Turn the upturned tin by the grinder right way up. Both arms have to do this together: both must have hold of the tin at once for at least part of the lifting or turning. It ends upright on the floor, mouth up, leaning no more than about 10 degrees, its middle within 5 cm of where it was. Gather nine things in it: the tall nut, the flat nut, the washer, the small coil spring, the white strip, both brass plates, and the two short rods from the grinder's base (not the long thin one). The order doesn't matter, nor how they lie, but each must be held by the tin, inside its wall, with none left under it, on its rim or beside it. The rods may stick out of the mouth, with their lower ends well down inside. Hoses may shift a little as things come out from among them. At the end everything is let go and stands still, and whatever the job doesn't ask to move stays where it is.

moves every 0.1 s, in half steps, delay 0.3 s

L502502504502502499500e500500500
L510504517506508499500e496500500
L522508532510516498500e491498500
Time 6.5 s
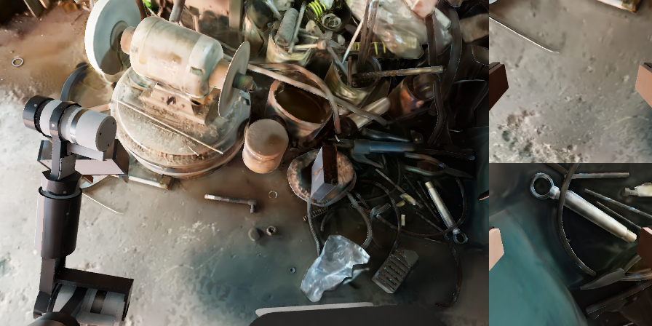C569 R666691300500600498424502565075e657532289 L430688312500600500600500504075e425665247

L531512543514524496500e487498500
L542514553518530496500e484498499
L555516560522534494500e482496500
L566516562523540493500e478496499
L576518559525544493500e477496498
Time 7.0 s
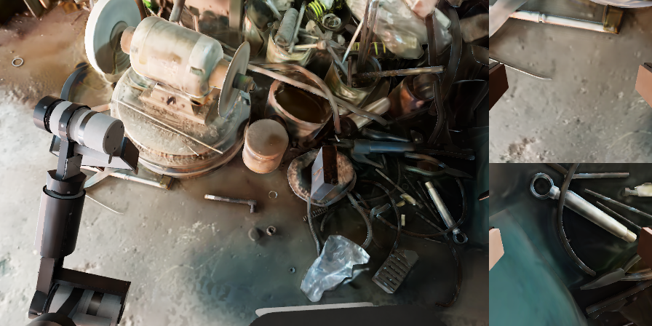C569 R666691300500600498424502565075e657532289 L436690321503599510599498488075e423665247

L585518555525544493500e477496498
L595518546524544491500e475494498
L599518537526546490500e474494497
L601518528528544489500e473496495
L601518517525542488500e473494495
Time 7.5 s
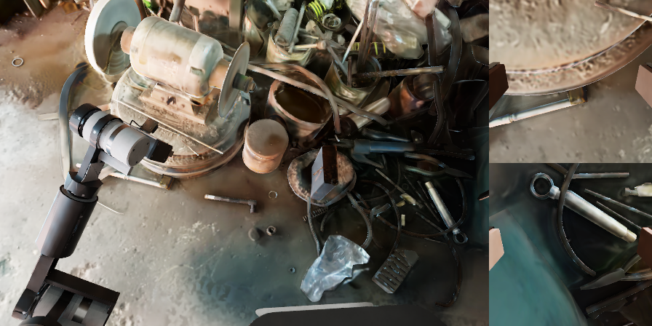C569 R666691300500600498424502565075e657532289 L461694340522592532584499445075e416664247

L596516506524538489500e476494496
L588514499523534487500e476494496
L582516490521532488500e478494495
L571514487519526489500e480496496
L559512485517522490500e482496495
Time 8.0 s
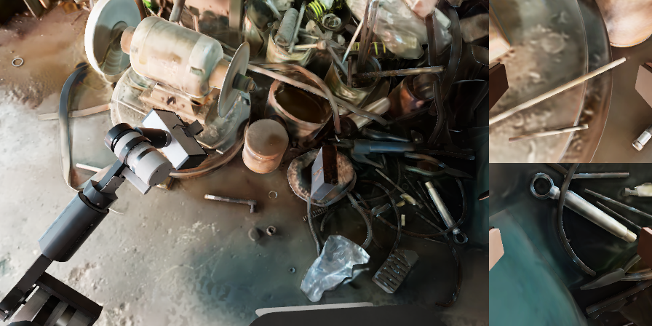C569 R666691300500600498424502565075e657532289 L487698345545580540559507419075e410662246

L548510484514518491500e485496496
L535508486512514492500e488498497
L524506491508510494500e492498497
L513504494504504498500e496498500
L505502497e497500499
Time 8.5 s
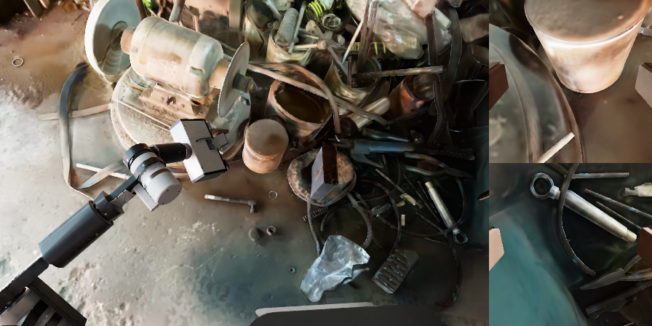C569 R666691300500600498424502565075e657532289 L505700341563566541540518410075e406661245

hold
hold
hold
hold
R493502503e500502500
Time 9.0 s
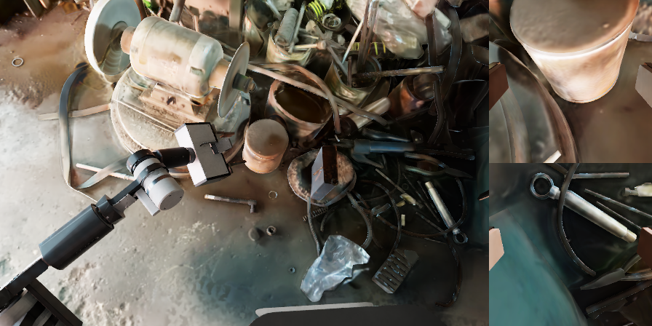C569 R666691300500600498424502565075e657533289 L507701340564565541538519410075e405661245

R475504514503500505500e499504503
R452508525508498512500e497508504
R427512538512498516500e494514507
R404514549514498520500e495518509
R384512559516498524500e494524511
R369506568519498526500e494526511
R359498575522500527500e493528512
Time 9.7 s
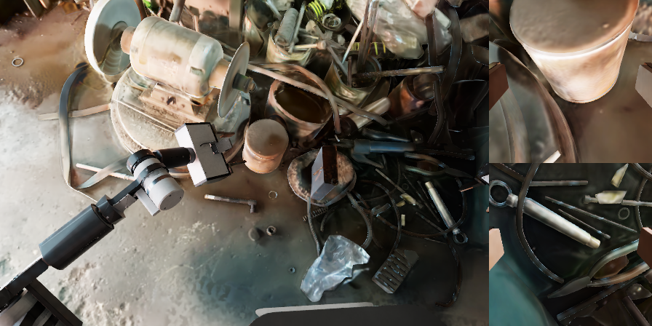C569 R653693307490599505423489563075e657535290 L507701340564565541538519410075e405661245

R349490582523504529500e493532512
R344480586525506530500e491536513
R347470587527510529500e489538514
R352462589527514529500e486540513
R363454590525518526500e484542512
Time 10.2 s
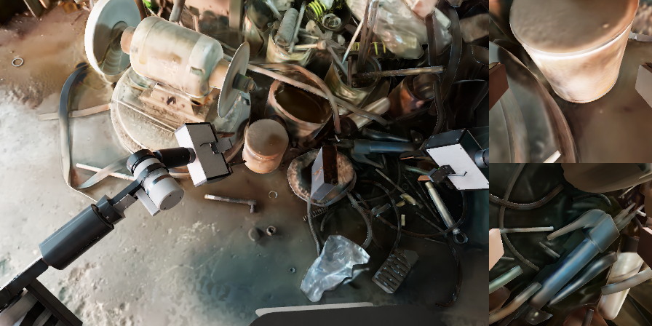C569 R614692329465590526431456558075e654543293 L507701340564565541538519410075e405661245

R380452583521524521500e485544511
R396452580518528520500e485546511
R412454572514530516500e483546510
R431462561507534510500e482546508
R445472548499536507500e481546507
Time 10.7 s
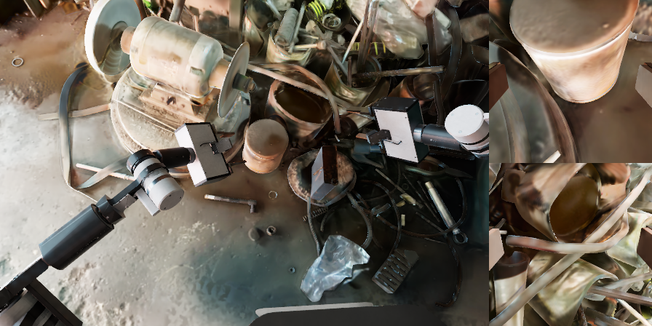C569 R577680354453570554456428554075e650554297 L507701340564565541538519410075e405661245

R455482532492534506500e480544505
R467496515484532503500e482542504
R473504499478528501500e481542502
R472508487472524502500e483540501
R473516471467520500500e482540500
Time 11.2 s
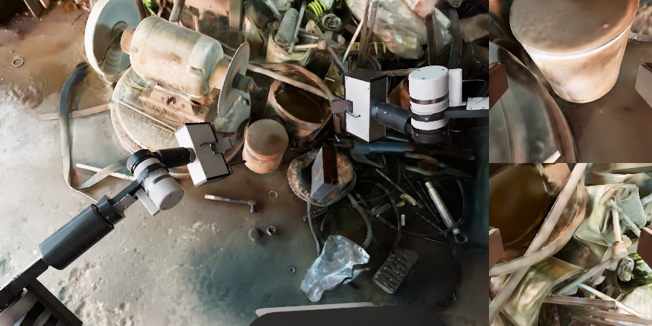C569 R561672368471568568483427566075e645567299 L507701340564565541538519410075e405661245

R472518458463516502500e482538500
R467514449462512504500e484534499
R466510445462508504500e484532499
R463506444463504506500e485530496
R465500448467500509500e488524497
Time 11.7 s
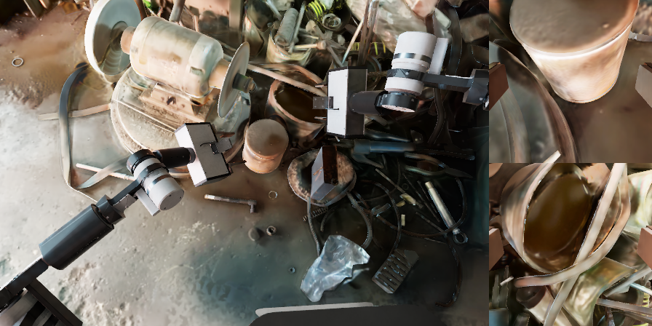C569 R555676361481585550496449586075e641576299 L507701340564565541538519410075e405661245

R466496452471498509500e490520498
R470494459475498507500e489518496
R475494465479498508500e492516497
R482494475487498506500e497510499
R491496486493500503500e497504499
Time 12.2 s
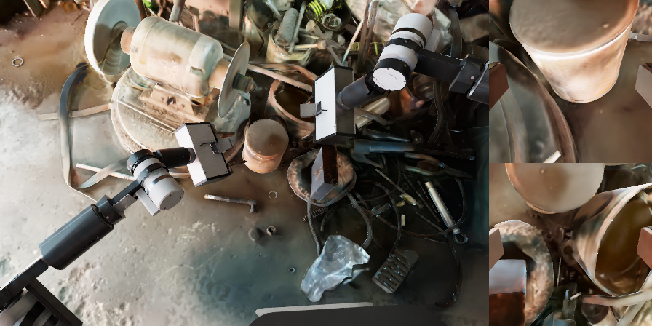C569 R545676346476595520500479598075e638583298 L507701340564565541538519410075e405661245

R497500495e497502499
R500500500
hold
hold
hold
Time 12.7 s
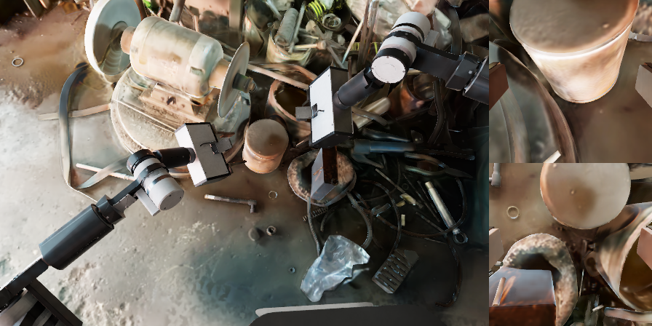C569 R542675341473595511500488599075e637586298 L507701340564565541538519410075e405661245

R499512503500504500500e497504499
R499542507502516504500e497516499
R499574512502530508500e502528499
R501592511501538511500e499536498
R501592506500536513500e501536497
R503578501500528513500e504532498
R504548498499518507500e502520499
R504518498499506503500e499506498
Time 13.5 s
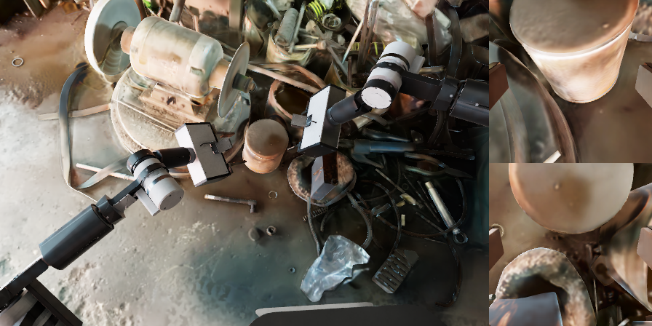C569 R542691344469593520525488596075e636591297 L507701340564565541538519410075e405661245

hold
hold
hold
hold
R498510501 L504510503
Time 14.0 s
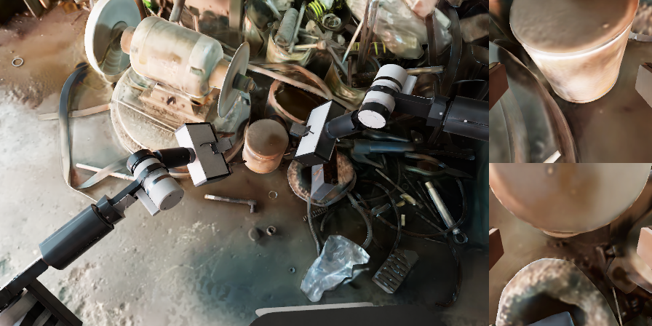C569 R542700344466591523536490593075e637595297 L507701340564565541538519410075e405661245

R498520501 L507520506
R500514500 L506514504
R500514500 L506514504
R500518500 L507518506
R500516500 L506516504
R500514500 L506514504
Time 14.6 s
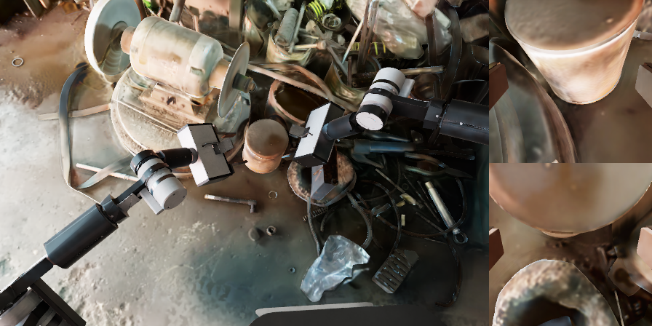C569 R542703345466591523536490593075e636598297 L508704342564564541538519410075e407661245

R500514500e502524495 L506514504
R498512501e502526495 L506514504
R498510501 L504510503
R500510500500500500495 L504508503500500500495
R500510500500500500495 L504510505500500500495
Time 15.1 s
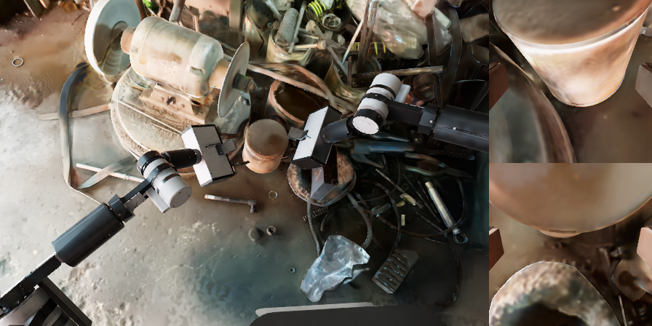C569 R542707345466591523536490593075e636602296 L510708343564564541538519410075e409662246

R500510500 L505510502
R500508500 L505508502
R498506501 L504506503
R498506501 L501504502
R497506499e503518496 L504504503
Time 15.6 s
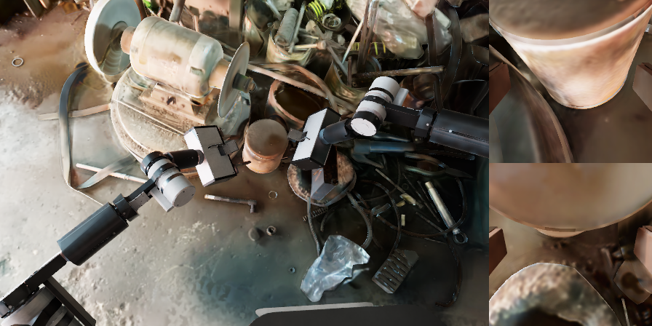C569 R542710345467591523536490593071e636605295 L511711344564564541539519410072e411663246

R497504499e503520496 L505504502
R499504498 L504502503
R500506500 L504502503
R498506501 L504502503
L504504503
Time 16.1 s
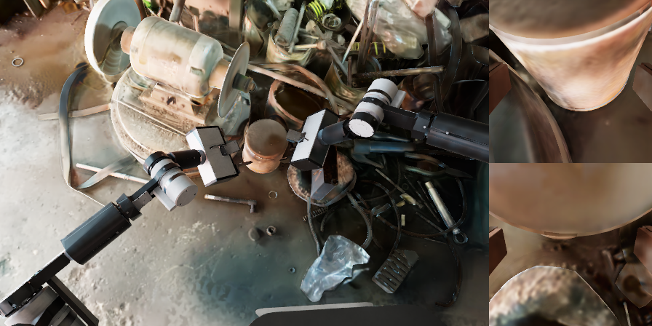C569 R541711345466591523536490593071e635607294 L512712344564565541539519410072e412663246

R498502501 L503504501
R498504501 L503502501
R499504498 L503502501
R497502499 L504500503
R496500502e497514495 L505500502
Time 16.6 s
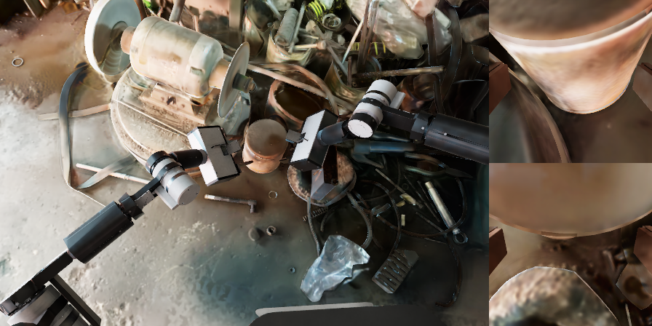C569 R541712346467591523536490593071e635609294 L512713345564565541539519410072e413663247

R496500502e500516496 L504500500
R496500500 L503500501
R496500500 L503500501
L503500501
R498500501 L501500502
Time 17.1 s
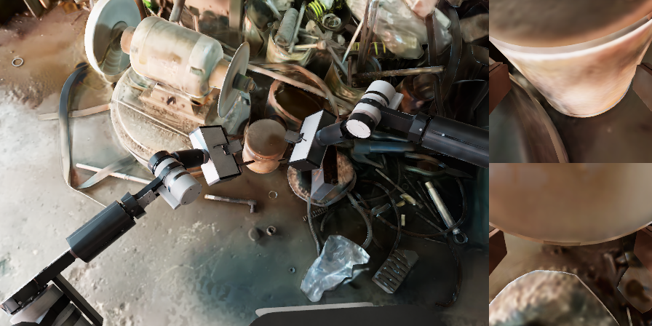C569 R541712346466591523536490593071e635611293 L514713345564565541538519410072e414663247

hold
hold
hold
hold
R497500499 L503500501
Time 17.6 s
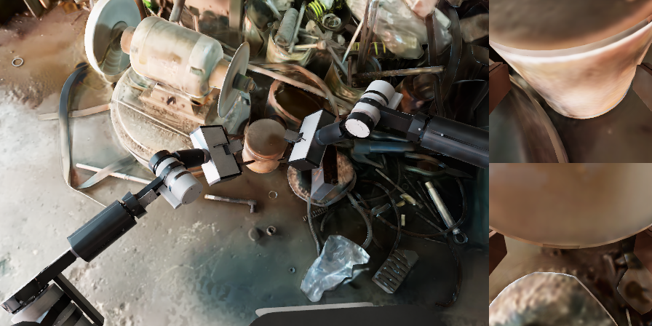C569 R540712346466591523536490593071e634611293 L514713346564565541538519410072e414663248

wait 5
R498500501 L503500501
R496500502
hold
hold
hold
hold
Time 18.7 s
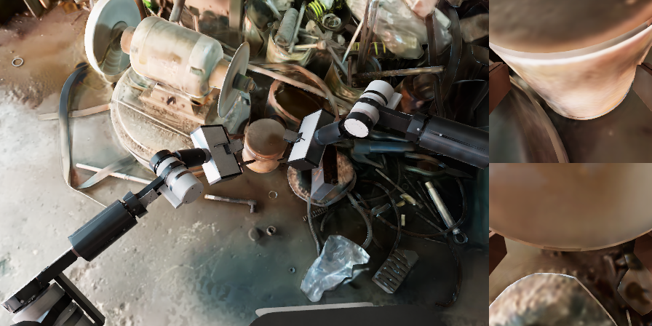C569 R540712346467592523536490593071e633611293 L514713346564565541539519410072e414663248

L503500501
R498500501
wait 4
R498500501500500500495 L502500499500502500495
R498500501500500500495 L502500499500502500495
R497500499500500500495 L502500499500500500494
R497500499500500500507 L502500499500500500507
hold
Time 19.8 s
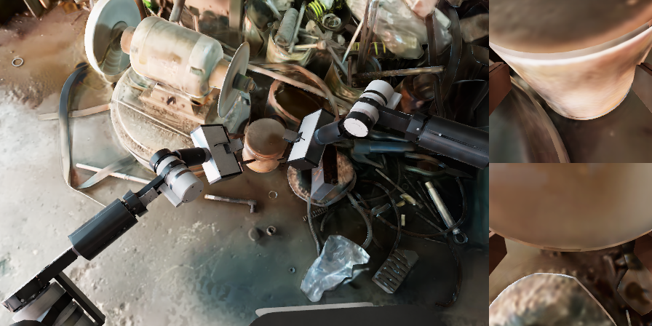C569 R540713346467592523536490593071e633611293 L514713346564565541539519410071e414663248

hold
hold
R496490497 L502492495501504497500
R496482491498502501500 L501484493499506494500
R493478490497504504500 L497480493501506493500
R492476488497504504500 L496478491500506491500
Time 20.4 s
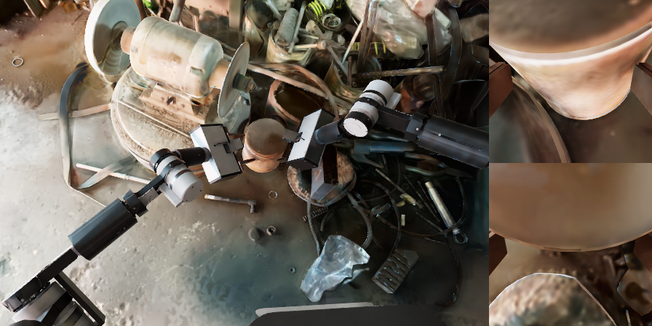C569 R540712346467592523536490593071e633611293 L514713346565564541538519410069e414662248

R493482490 L497484493499506494500
R491484491497504504500 L494484492499506494500
R489480485497506504500 L493480490498508492500
R489478485497506504500 L493480490500508491500
R490480487497506504500e510504502 L493482490501506493500
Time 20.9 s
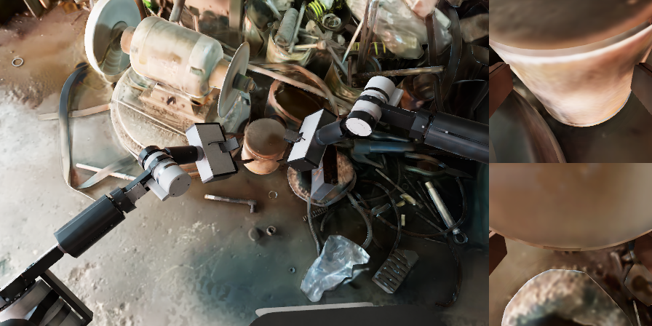C569 R539707342466592521540494591071e635608294 L513708344572559536534515407069e408660249

R487482486498506505500e510506502 L492484488498508492500
R486482484496508506500 L490484489496508491500
R486480484496506506500 L490484489497508493500
R485480483496506506500 L490484489498510492500
R492488493 L495490494499504494500
